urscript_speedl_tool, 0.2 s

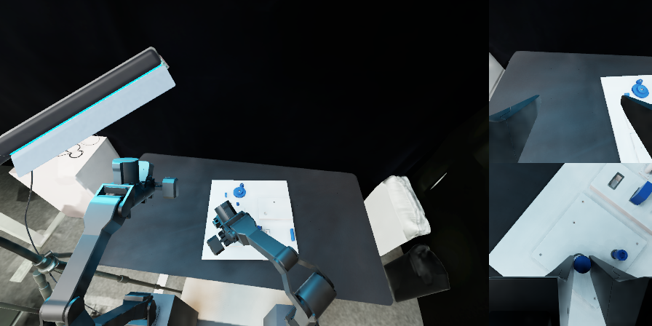R -54 809 330, -24 92 30, 78 0 62, 13. L -289 574 419, 5 63 78, 100 0 -6, 86. Camera 861, 1 75 66, 100 -1 0

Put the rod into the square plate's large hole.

speedl(in_tool([-0.017, -0.002, 0.009, -0.01, 0.20, 0.00]), a=5) # right
rq_move(255) # right
speedl(in_tool([0.000, 0.000, 0.000, 0.00, 0.00, 0.00]), a=5) # left
rq_move(0) # left
